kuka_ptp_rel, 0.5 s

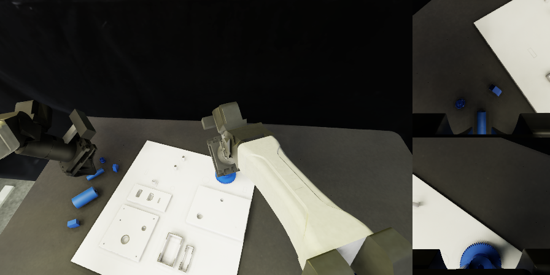R joints 23 139 121 -44 0 0, 502 -37 33, 43 19 -88, 39 -92 0, 30. L joints 19 131 110 -54 27 60, 471 364 40, 36 -36 -86, -71 -71 0, 26. Camera 198 -25 569, 62 9 -78, 10 -99 -3

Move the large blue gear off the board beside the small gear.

R: PTP_REL {A1 -0.87, A2 -0.98, A3 5.29, A4 -6.49, A5 0.00, A6 0.08}
R: GRIP(0.0)
L: GRIP(25.9)
